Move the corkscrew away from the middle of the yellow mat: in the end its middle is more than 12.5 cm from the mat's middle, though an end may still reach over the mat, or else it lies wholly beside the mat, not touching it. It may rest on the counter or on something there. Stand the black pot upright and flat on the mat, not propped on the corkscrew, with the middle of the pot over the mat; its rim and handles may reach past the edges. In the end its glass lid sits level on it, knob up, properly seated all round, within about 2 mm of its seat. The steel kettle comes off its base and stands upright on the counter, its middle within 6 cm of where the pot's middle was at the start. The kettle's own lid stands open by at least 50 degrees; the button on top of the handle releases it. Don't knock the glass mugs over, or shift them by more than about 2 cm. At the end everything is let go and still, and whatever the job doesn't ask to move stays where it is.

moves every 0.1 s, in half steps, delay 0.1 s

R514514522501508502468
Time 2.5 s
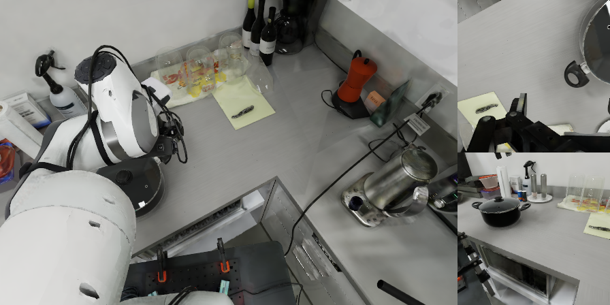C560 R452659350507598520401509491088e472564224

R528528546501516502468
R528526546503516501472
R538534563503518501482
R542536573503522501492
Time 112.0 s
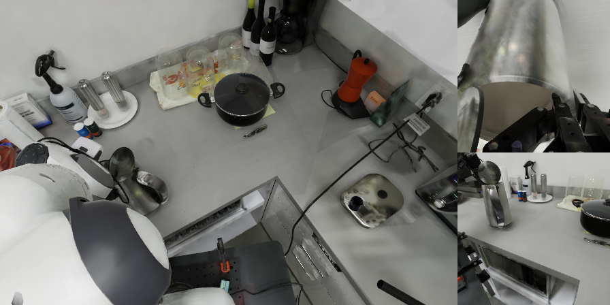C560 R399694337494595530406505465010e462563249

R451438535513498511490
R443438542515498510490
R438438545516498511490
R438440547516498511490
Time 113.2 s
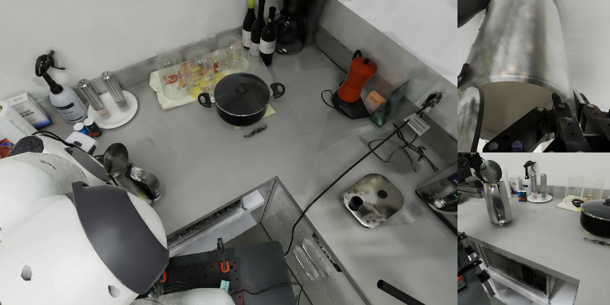C560 R393693340491595530406502465010e461564253

R462444537515500510490
R462444537515500510490
R464444536515500510490
R468448531514498508490
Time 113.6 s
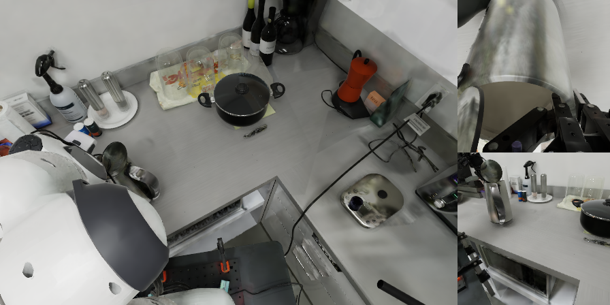C560 R391691342490595531406501466010e461564253

R478462521511498507490
R491478508508500505490
R502492499
R509500495
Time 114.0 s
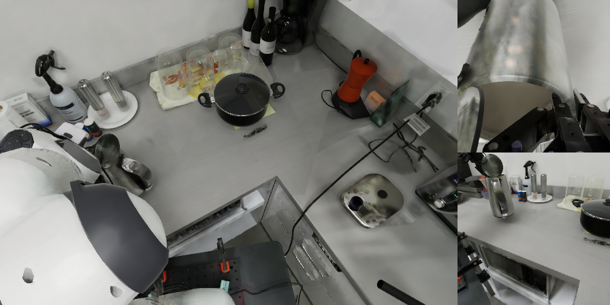C560 R387686346486592536406500465010e461564253

R509502495
R507504493
R506502494
R502500496
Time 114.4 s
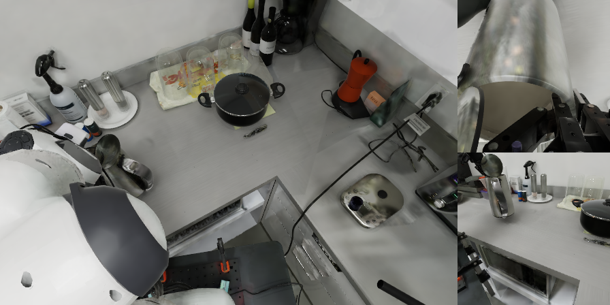C560 R388686345487592536406500465010e461563252

hold
hold
hold
hold
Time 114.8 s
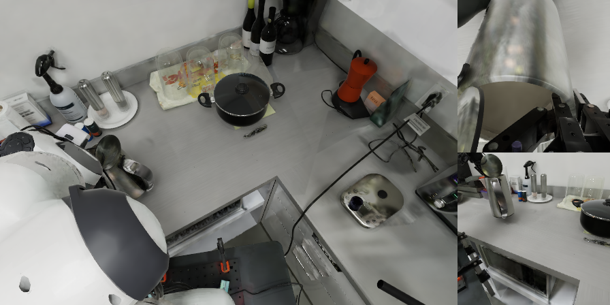C560 R388686345487592536406500465010e461563252

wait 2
R500510500
R500520500
R500528500
R498534501
R497536502
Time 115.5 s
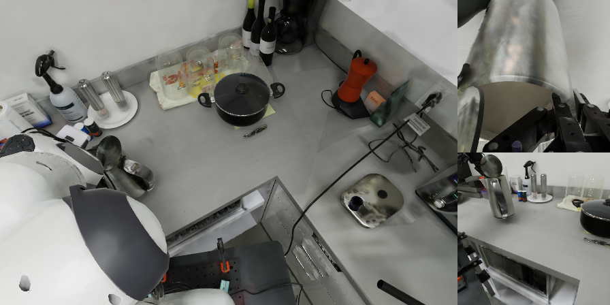C560 R389687345487592537406501466010e461563252

R492536502
R490528503
R490524503
R491522505
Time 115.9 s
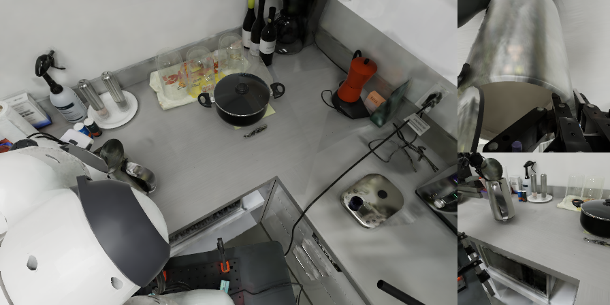C560 R389690344487592537406501466010e461564255

R490520506
R490520506
R490518506
R491518508
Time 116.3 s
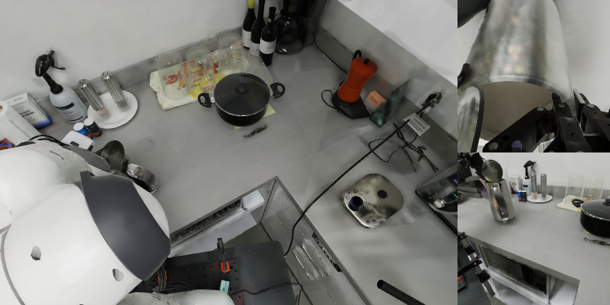C560 R389692344487592537406501466010e461564256

R491516508
R489516509
R489512509
R490510511
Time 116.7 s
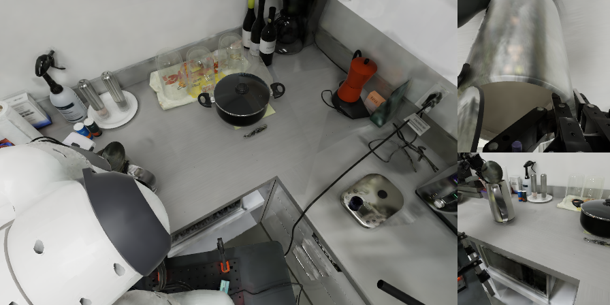C560 R389693344487592537406501466010e461564257

R490510511
R490508511
R490508511
R493508507
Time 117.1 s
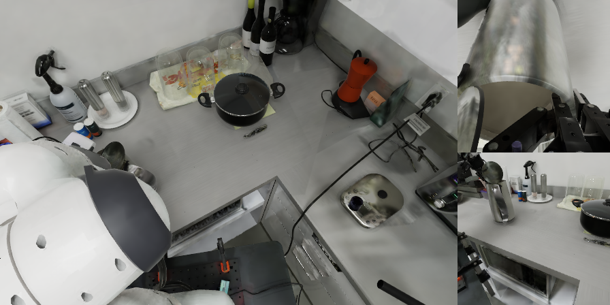C560 R389693344487592537406500465010e460565258

R496504505
hold
hold
R503498498
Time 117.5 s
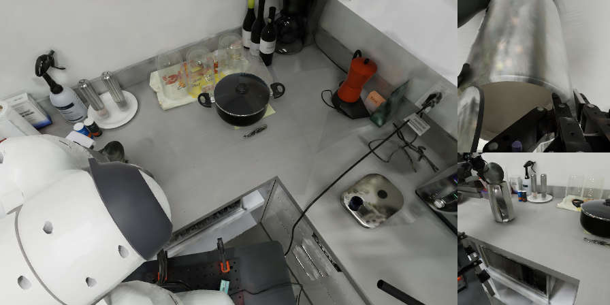C560 R388694345486592536406500465010e460565261

R503498498
R502498496
R502498496
R502500496
R502502496
R502504496
R502506496
R502508496
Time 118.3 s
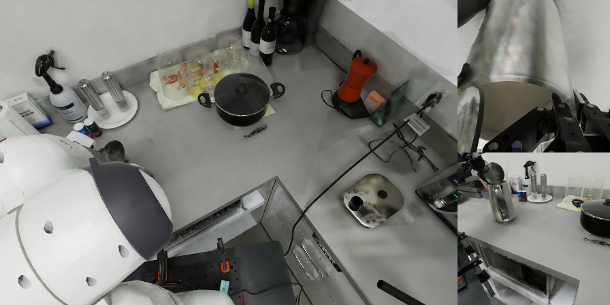C560 R388694346486592536406500465010e460565261

R502510496
R502512496
R502514496
R501516495
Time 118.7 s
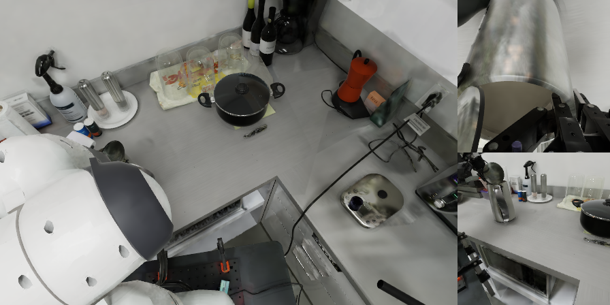C560 R388694346487592537406500465010e460565261

R501518495
R501518495
R500518493
R499518494
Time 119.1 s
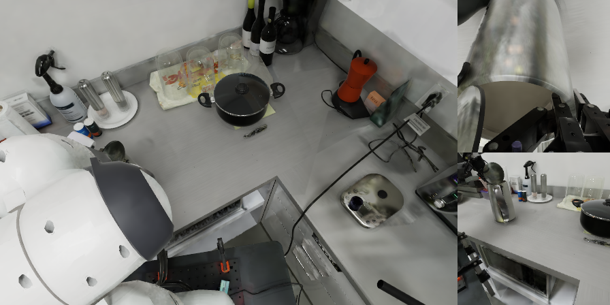C560 R388694346487592538406501465010e460565261

R499518494
R499518494
R499518494
R500518493
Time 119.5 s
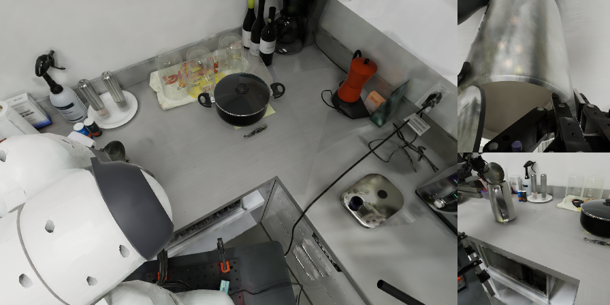C560 R388694346486591538406501465010e460565261

R499518491
R501518490
R501518490
R501518490
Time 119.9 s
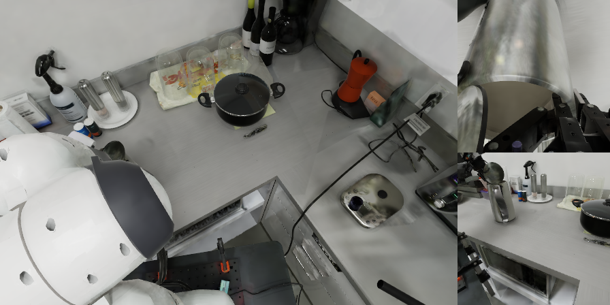C560 R388694346486591538406500465010e460565261

R501518490
R504518491
R504518491
R500512496496500498525
R496506500496500498525
R496506500496500498524
R496502500496500498514
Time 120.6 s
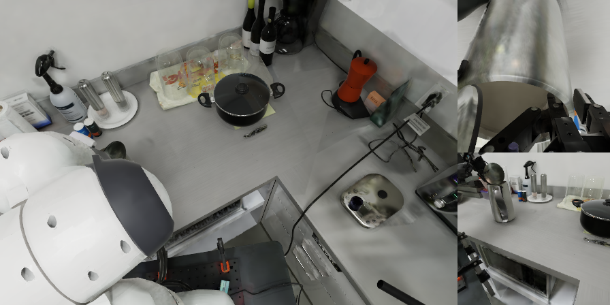C560 R387695346486592537406500465025e460565262

R504468488
R512438477
R512396455
R514360435
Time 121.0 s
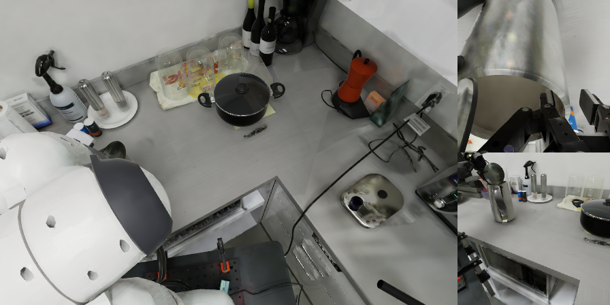C560 R386693346485593534406498466035e460565259

R507338419506498494520
R513372429507498496520
R517380424504500495516
R526430447502500496507
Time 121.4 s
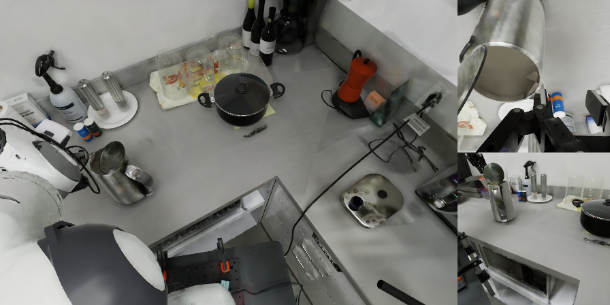C560 R383673339485592536406499465051e463562241

R527462463
R528488476
R526502482
R523506484
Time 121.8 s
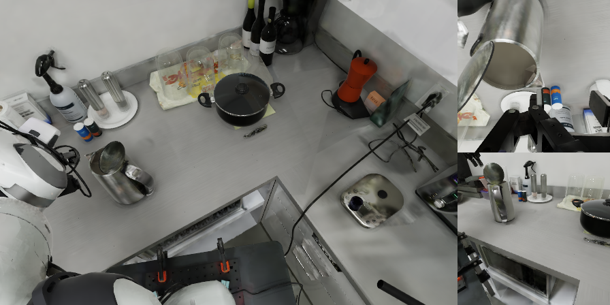C560 R384666335486592538406500465055e467563232

R517502485
R510496489
R505494492
R502496496
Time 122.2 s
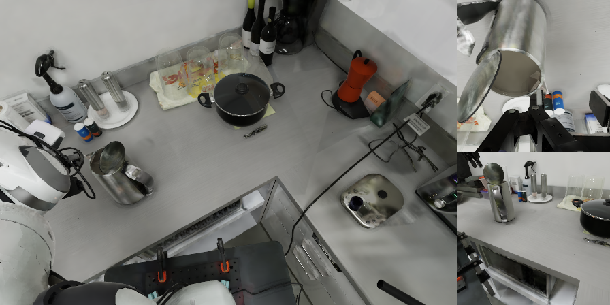C560 R386667334486592536406500465055e467563230

R499498498
hold
R496502500
R496502500
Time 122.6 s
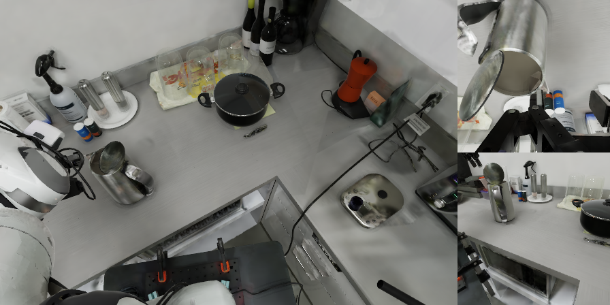C560 R386666333487592537406500465055e468563228

R496502500
R496502500
R497502502
R497502502
R497502502
R498502504
R498502504
R498502504
R498502504
R498500504
R498498504
R498498504
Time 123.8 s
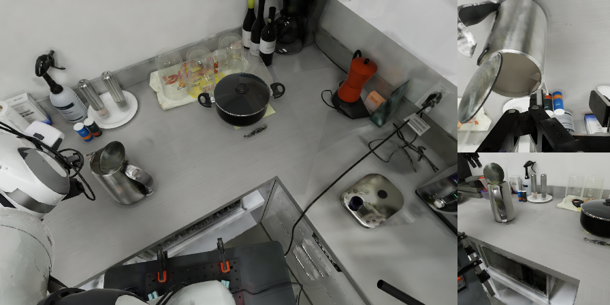C560 R386666333487592536407500464055e468563229

R498498504
hold
hold
hold
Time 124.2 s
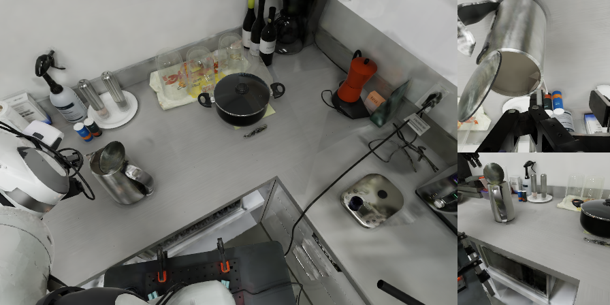C560 R386666333486592536407500464055e467563229

hold
hold
hold
hold
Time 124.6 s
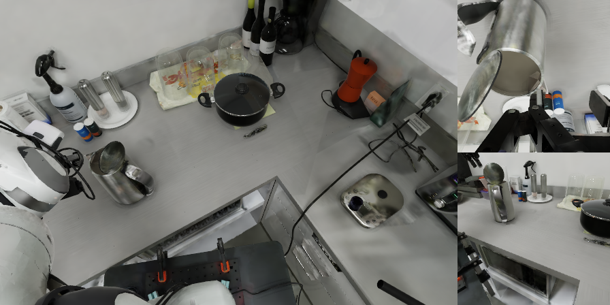C560 R386666333486592536406500465055e467563229

hold
hold
hold
hold
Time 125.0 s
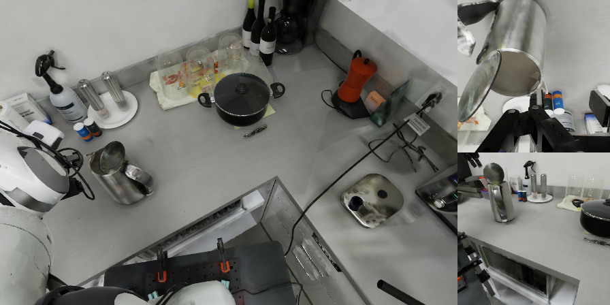C560 R386666333487592536406500465055e467563229

done
